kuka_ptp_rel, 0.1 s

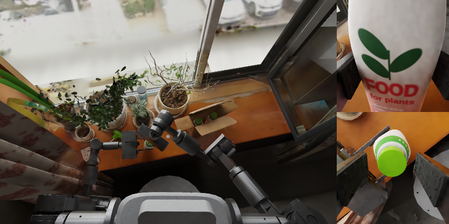R joints 156 -116 -135 -62 35 109 95, 393 117 205, 13 16 -98, -54 -82 -21, 52. L joints -88 -93 94 -96 -72 80 93, 408 126 106, 13 -96 -25, -98 -10 -15, 57. Camera 71 20 1309, 42 0 -91, 1 -100 1

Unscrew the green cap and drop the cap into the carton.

R: PTP_REL {A1 0.07, A2 -0.03, A3 -0.15, A4 0.25, A5 0.11, A6 -0.22, A7 0.04}
L: GRIP(17.7)
